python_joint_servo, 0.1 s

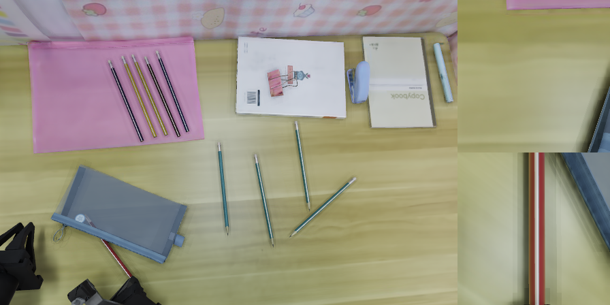R joints 2 -9 50 -100 22 -9 80, 275 101 19, 48 13 -87, 58 -79 20, 6. L joints -8 -12 4 114 13 0 -57, 386 268 68, 76 -1 -65, -2 -100 0, 14. Camera 403 -47 624, 17 -7 -98, -6 -100 6
right.servo_j([0.043, -0.155, 0.881, -1.741, 0.390, -0.155, 1.396])
right.gripper.move(0.006)
left.servo_j([-0.133, -0.212, 0.075, 1.986, 0.223, -0.003, -1.001])
left.gripper.move(0.014)

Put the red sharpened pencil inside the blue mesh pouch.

right.servo_j([-0.020, -0.174, 0.845, -1.686, 0.366, -0.147, 1.377])
right.gripper.move(0.001)
